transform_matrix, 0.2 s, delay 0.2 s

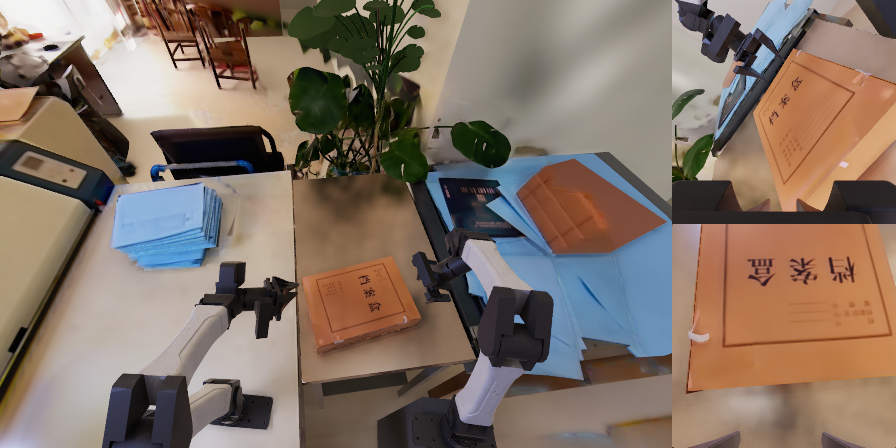R 351 -233 57, -10 53 -84, 96 27 6, 74. L 287 158 122, 29 -89 -35, -63 10 -77, 25. Camera -52 23 865, 62 4 -79, 8 -100 2
right matrix: -0.253 0.962 -0.100 0.351 0.802 0.267 0.535 -0.233 0.541 0.055 -0.839 0.057; gripper: 0.074
left matrix: -0.722 -0.627 0.293 0.287 -0.448 0.102 -0.888 0.158 0.527 -0.772 -0.355 0.122; gripper: 0.025

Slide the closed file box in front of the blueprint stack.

right matrix: -0.270 0.945 -0.187 0.345 0.786 0.328 0.524 -0.224 0.557 -0.005 -0.831 0.042
left matrix: -0.616 -0.737 0.279 0.290 -0.455 0.043 -0.890 0.163 0.643 -0.675 -0.361 0.133
